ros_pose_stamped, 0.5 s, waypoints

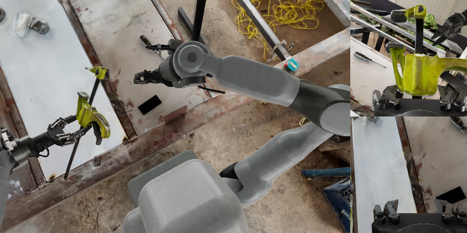R 454 -108 328, 43 36 -83, -20 -86 -47, 69. L 436 139 289, 13 -94 -32, -88 -26 40, 79. Camera 87 -35 1103, 25 -14 -96, -48 -88 0
right_pose: {position: {x: 0.4543, y: -0.1079, z: 0.3283}, orientation: {x: -0.945, y: 0.148, z: -0.191, w: 0.221}}
right_gripper: {position: 0.0694}
left_pose: {position: {x: 0.4360, y: 0.1386, z: 0.2894}, orientation: {x: 0.714, y: -0.388, z: 0.344, w: 0.470}}
left_gripper: {position: 0.0786}

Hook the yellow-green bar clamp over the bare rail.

right_pose: {position: {x: 0.4205, y: 0.0523, z: 0.3656}, orientation: {x: -0.894, y: 0.085, z: -0.130, w: 0.419}}
right_gripper: {position: 0.0696}
left_pose: {position: {x: 0.4358, y: 0.1387, z: 0.2893}, orientation: {x: 0.714, y: -0.388, z: 0.344, w: 0.470}}
left_gripper: {position: 0.0399}
